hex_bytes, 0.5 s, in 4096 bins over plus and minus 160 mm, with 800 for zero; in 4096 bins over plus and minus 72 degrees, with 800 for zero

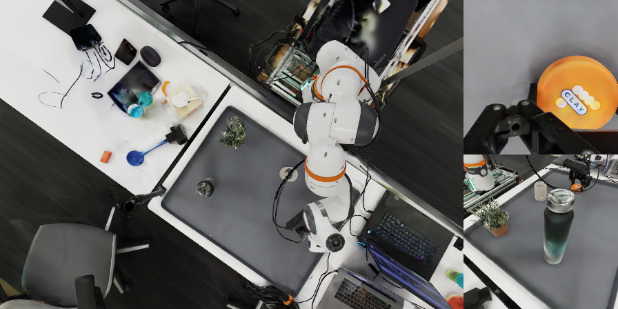R 363 1162 -262, -1 100 0, 77 0 63, 72. Camera 1169, 0 100 6, 100 0 0

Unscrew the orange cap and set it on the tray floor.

8068057EE7FE8037FE010
